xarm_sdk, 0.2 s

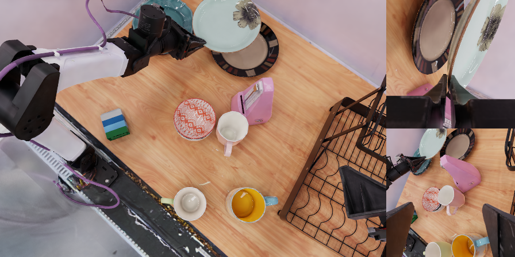R 323 -187 358, 73 62 -30, 38 -72 -58, 86. L 467 263 126, 86 -13 -50, 49 -8 87, 4. Camera 132 2 763, 19 17 -97, 65 -76 0
right.set_servo_cartesian([323.0, -187.5, 358.0, -117.3, -49.5, -28.1])
right.set_gripper_position(850)
left.set_servo_cartesian([467.4, 262.6, 125.6, 119.9, 0.0, 81.1])
left.set_gripper_position(38)

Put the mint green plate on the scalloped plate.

right.set_servo_cartesian([322.9, -187.2, 358.2, -117.3, -49.6, -28.1])
left.set_servo_cartesian([438.1, 301.6, 107.8, 123.9, 0.3, 87.7])
left.set_gripper_position(0)
